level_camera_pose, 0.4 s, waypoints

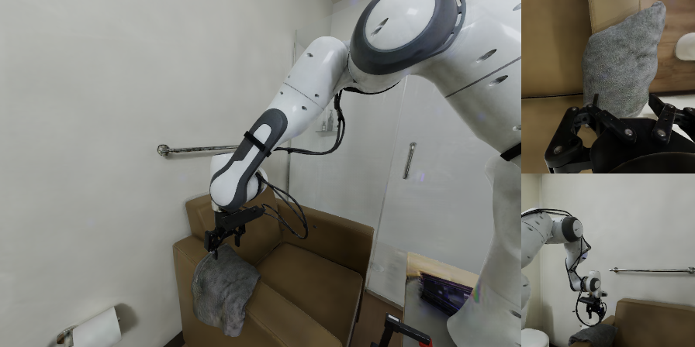R -110 392 505, 0 100 0, -69 0 -72, 88. Camera 396, 0 21 98, 100 -2 0
R472598376500600500431500428088

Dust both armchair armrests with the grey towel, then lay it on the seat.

R472611377500600500430500428088
